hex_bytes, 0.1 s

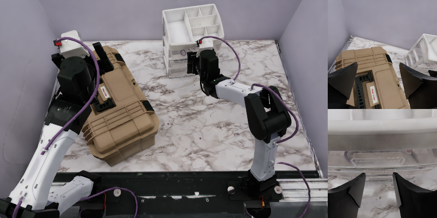R 141 822 702, -16 31 94, 99 -1 17, 56. L -232 568 504, -17 8 98, 97 -19 18, 87. Camera 952, 0 87 49, 100 0 0

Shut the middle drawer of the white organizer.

8038027FB8008008005BC800800800800800800000
